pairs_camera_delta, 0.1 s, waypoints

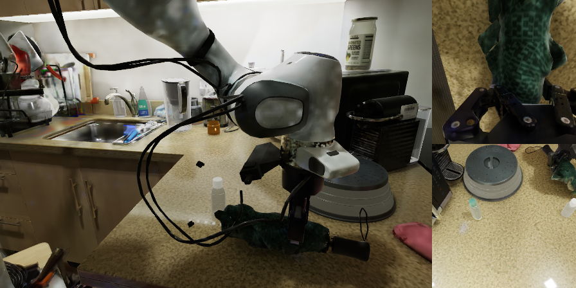R 158 186 524, 1 94 33, 34 -31 89, 56. Camera 392, -3 -94 -33

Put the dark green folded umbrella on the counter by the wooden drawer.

position x=+7 y=+15 z=+4 rotation rx=+0.2 ry=+0.1 rz=-1.3 grip=-39
